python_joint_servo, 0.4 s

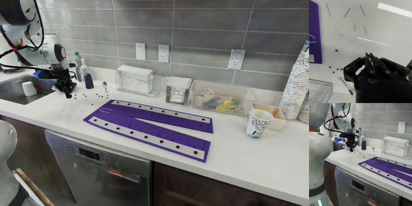R joints 28 25 17 -108 -11 133 25, 465 432 47, 2 -1 -100, -42 91 -2, 13. Camera 28 -467 481, 74 47 -49, 55 -84 1
arm.servo_j([0.481, 0.441, 0.295, -1.885, -0.196, 2.318, 0.444])
arm.gripper.move(0.013)

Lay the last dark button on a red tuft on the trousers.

arm.servo_j([0.366, 0.326, 0.296, -1.999, -0.131, 2.317, 0.319])
arm.gripper.move(0.000)
